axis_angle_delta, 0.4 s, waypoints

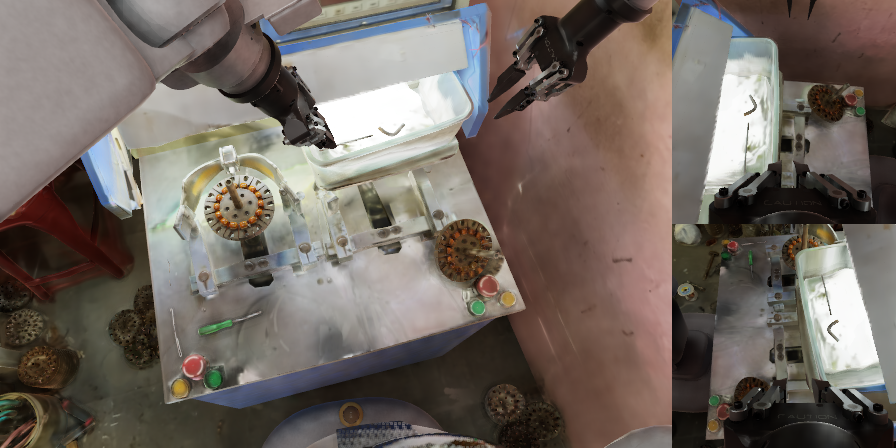R 483 -227 329, -3 43 -90, 100 7 0, 28. L 453 2 332, 9 -43 -90, -98 -20 0, 13. Camera 120 35 845, 39 -5 -92, -12 -99 0

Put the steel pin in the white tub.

right position: 0.0 0.0 0.0; gripper: 2.7
left position: -0.4 0.3 -0.2; rotation: 0.53 0.22 0.82 0.3; gripper: 1.4
